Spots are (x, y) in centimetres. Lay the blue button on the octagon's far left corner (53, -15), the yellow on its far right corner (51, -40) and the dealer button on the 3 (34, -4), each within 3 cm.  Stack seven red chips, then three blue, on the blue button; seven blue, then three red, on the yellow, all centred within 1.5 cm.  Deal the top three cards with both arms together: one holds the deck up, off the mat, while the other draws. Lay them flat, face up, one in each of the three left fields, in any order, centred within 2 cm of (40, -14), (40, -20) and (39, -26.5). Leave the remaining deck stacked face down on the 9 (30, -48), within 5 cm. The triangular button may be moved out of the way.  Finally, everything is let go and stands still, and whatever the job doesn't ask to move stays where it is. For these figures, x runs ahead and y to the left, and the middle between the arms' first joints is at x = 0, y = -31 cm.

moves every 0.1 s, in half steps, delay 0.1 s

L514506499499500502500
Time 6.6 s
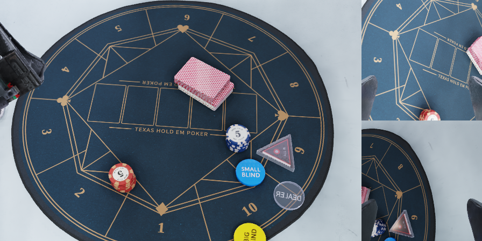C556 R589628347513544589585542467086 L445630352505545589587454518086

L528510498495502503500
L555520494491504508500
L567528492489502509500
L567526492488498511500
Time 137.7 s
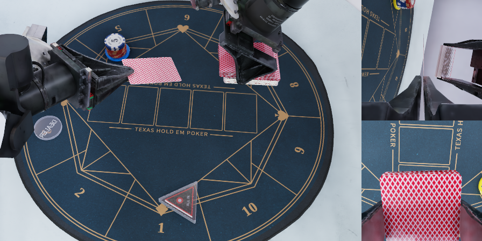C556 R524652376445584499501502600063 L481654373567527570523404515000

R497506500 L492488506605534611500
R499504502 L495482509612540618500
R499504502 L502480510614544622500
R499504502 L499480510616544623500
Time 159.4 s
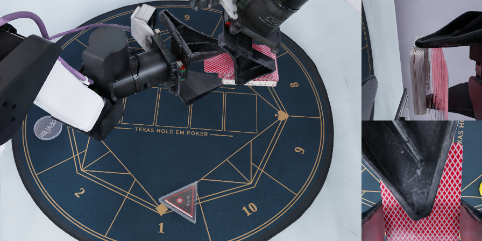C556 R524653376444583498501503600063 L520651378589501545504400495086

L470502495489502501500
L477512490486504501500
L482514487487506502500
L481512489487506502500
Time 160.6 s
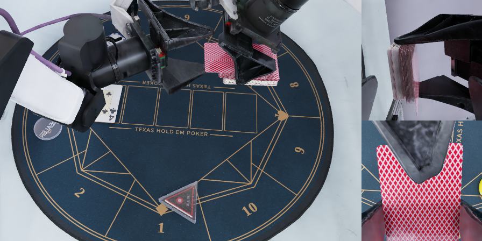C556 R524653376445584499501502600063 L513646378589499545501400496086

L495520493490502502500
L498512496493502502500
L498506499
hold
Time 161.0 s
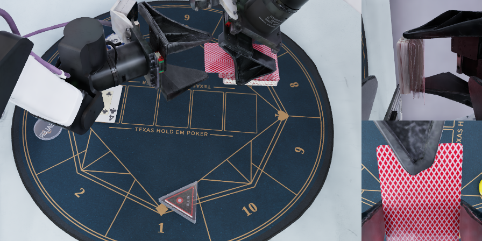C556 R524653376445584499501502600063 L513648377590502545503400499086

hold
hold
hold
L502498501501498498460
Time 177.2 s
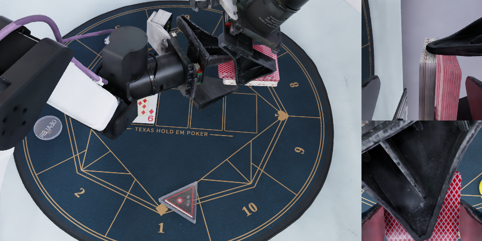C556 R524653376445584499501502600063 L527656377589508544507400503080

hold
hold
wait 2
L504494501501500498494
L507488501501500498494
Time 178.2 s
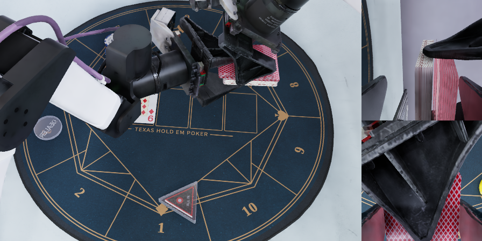C556 R524653376445584499501502600063 L529655377589508544508400502067

L500498500500500497494
L500506500
L500518500
L497528500
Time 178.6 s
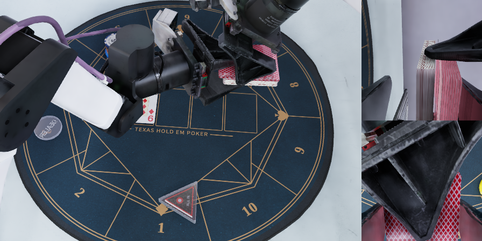C556 R524653376445584499501502600063 L529656377589509544508400503058

L497532500
L496540499
L495540496493500502500
L494540495490500505500
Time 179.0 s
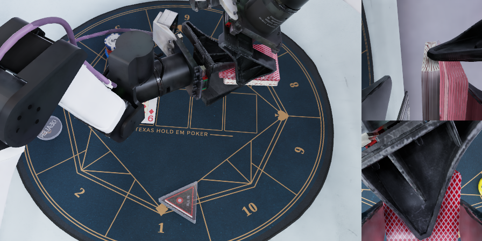C556 R524653376446584499501502600063 L530656377589503545505400497058

L494540495488500508500
L494540495488500508500
L488540495488500508500
L484540494488500508500
L478540495488500508500
L473540495488500508500
L470540492488500508500
L463540494488500508500
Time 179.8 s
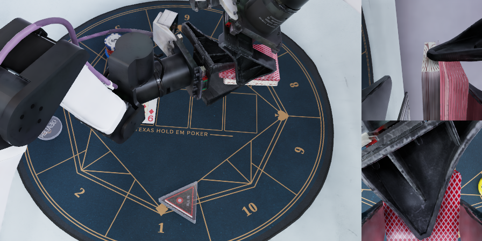C556 R524653376445584499501502600063 L530656378589502545504400496058

L458540493487500510500
L454540495485500508500
L459542496485498508500
R506500502 L457542498484498510500
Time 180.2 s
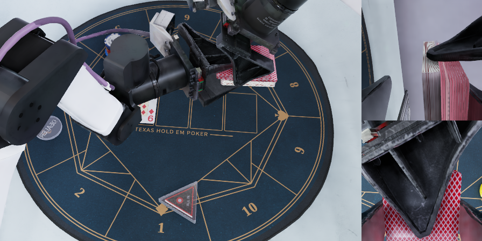C556 R523653376444583498500502600063 L528656377590500544503400495058

R509500505 L453542499484498510500
R509502505 L456542499482498511500
R509502505 L453542499482498511500
R509502505 L453542499482496511500
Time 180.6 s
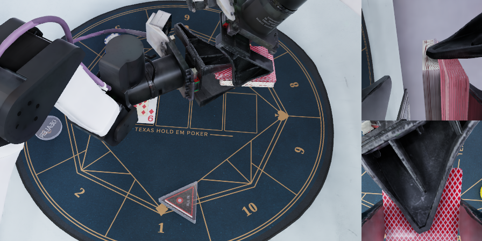C556 R523653375444583498500503600063 L527656377590500543502400495058

R509502505 L456542499484496513500
R509502505 L460542500484496513500
R509502505 L463542500485496511500
R507502504 L465542501485496511500
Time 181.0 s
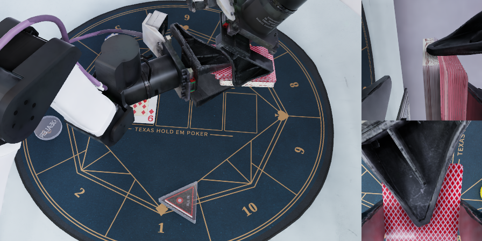C556 R523653375444583498500503600063 L525656377590500543502400495058

R507502504 L466542500485496511500
R506500502 L467542501485496511500
R506500502 L470538501485498511500
R506500502 L476538500487498510500
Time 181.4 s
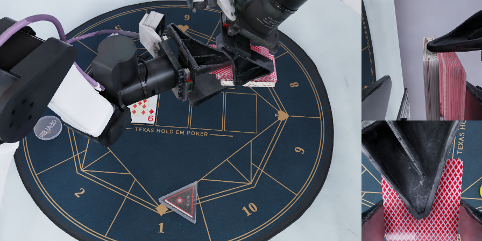C556 R523653376445583498500503600063 L524656377590500544502400495058

L477538499487498510500
L479536500487498510500
L480536499487498510500
R496498499 L482536500487498510500
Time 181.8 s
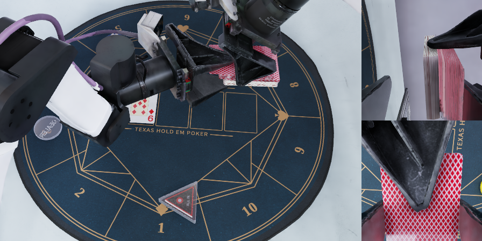C556 R524653376445584498501503600063 L523656377590500544503400496058

R494498500 L484534500487498510500
R494498500 L486534498487498510500
R494498500 L487534500488498508500
R494498500 L490534499488498508500
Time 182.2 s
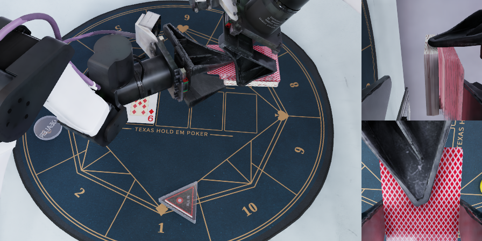C556 R524653376446584498501503600063 L522656377590501544503400496059

R494498500 L490532499489498509500
R494498500 L490532499489498509500
R494498500 L493532499491498508500
R494498500 L493532499491498508500
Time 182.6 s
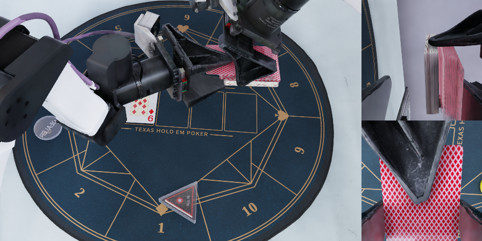C556 R525653376446584498501503600063 L522657377590502544503400497059

R494498500 L493532499491498508500
R494498500 L494532498491498508500
R494498500 L494532498491498508500
R494496500 L494532498491498508500
R494496500 L494532498491500508500
R494496500 L494532498491500508500
R494496500 L497532497491500508500
R496496499 L497530497491498508500
R496496499 L496532499491498508500
R496496499 L497530497491498508500
R496498499 L497530497491498508500
R496498499 L497532497491500508527
R496498499 L497532497491500508527
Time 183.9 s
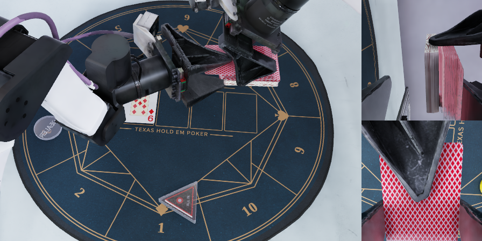C556 R524654376446584498501503600063 L521657377590502544504400498062

L498526496492500506519
L503512497
L503508497
L503508497
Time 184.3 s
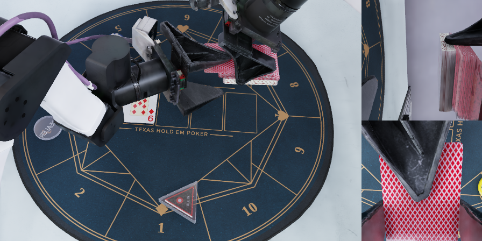C556 R524653376445584499501502600063 L521660377589506544506400501086

L503508497
L503486497504500498500
L504462498508500497500
L503464500508500497500
L501464498507500495500
L504466498507500495500
L504466498507500495500
L504466498507500495500
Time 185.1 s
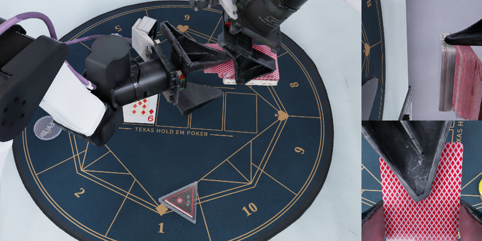C556 R524653376445584499501502600063 L521660377589507544507400501086

L503464500507500495500
L504466501507500495500
L504466501508500494500
L504468501508502494500
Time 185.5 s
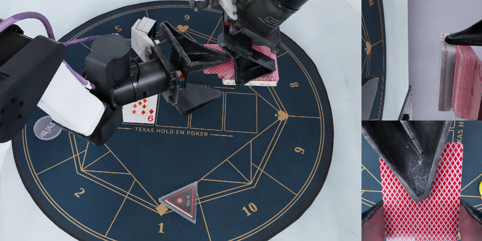C556 R524653376445583498501503600063 L520660377589508545508400503086

L503468503511500494500
L502468504511500494500
L503470503508500494500
R504502498 L502472504508502494500
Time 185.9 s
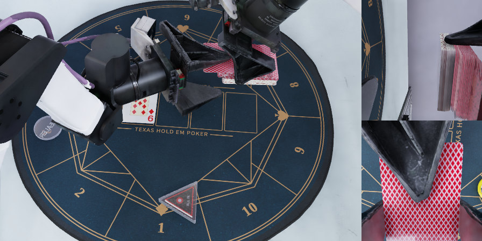C556 R524653376445583499501502600063 L520659377589508545508400502086

R503504497 L503476503508502494500
R504506495 L503480503507500495500
R504508495 L503482503507500495500
R504508495 L503486503
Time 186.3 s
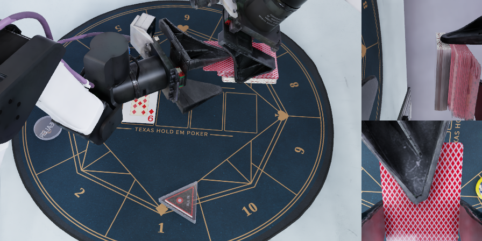C556 R524652377444583500501501600063 L520658377589506545507400500086

R504506495 L502490504
R504506495 L500494503
R504506495 L500496503
R504506495 L500496503
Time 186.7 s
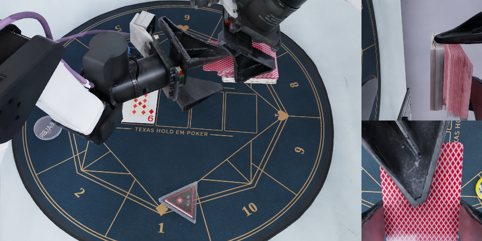C556 R524652377444583500501501600063 L520656377589504545506400498086

R501506496 L502496501
R503506497 L500498503
R501506498
R503506500
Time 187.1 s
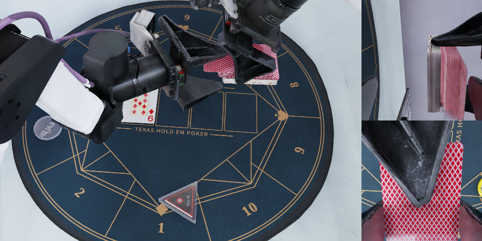C556 R524652376445583499501502600063 L520656377589504545505400498086

R500506500
R500504500
R500504500
R502504501
R502504501
R502504501
R500504500
R500504500
R500504500 L500492500
R502504501 L500482500501500498500
R502504501 L479470500500502497500
R502504501 L460462500498502496500
L460472497
